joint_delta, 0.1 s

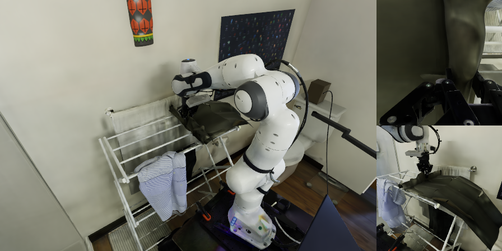R joints -18 -8 4 -125 0 118 -4, 494 -121 301, 0 0 -100, 19 98 0, 26. Camera -177 556 964, 56 -57 -60, -71 -70 0

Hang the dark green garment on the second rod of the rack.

R500500500500500500500480
